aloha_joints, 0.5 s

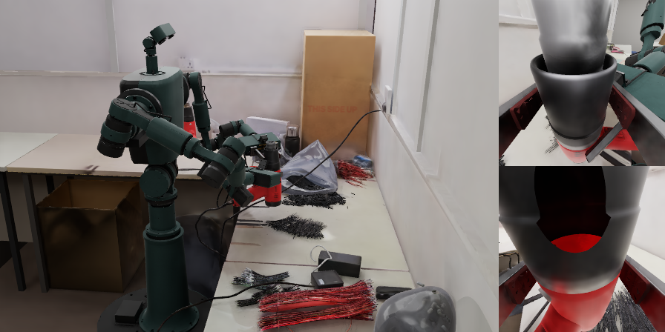R joints -23 75 136 88 -73 -45 -31, 420 27 185, 44 88 -18, 89 -45 0, 64. L joints -95 -78 151 -127 0 40 -8, 417 31 247, 50 -85 -17, -86 -50 -4, 58. Camera 519 -1713 847, -10 93 -34, 99 10 0
[-1.659, -1.365, 2.634, -2.218, -0.002, 0.690, -0.140, 0.68, -0.394, 1.314, 2.368, 1.532, -1.271, -0.791, -0.545, 0.74]

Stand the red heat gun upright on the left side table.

[-1.659, -1.366, 2.634, -2.218, -0.003, 0.691, -0.139, 0.21, -0.390, 1.313, 2.365, 1.535, -1.266, -0.797, -0.550, 1.00]
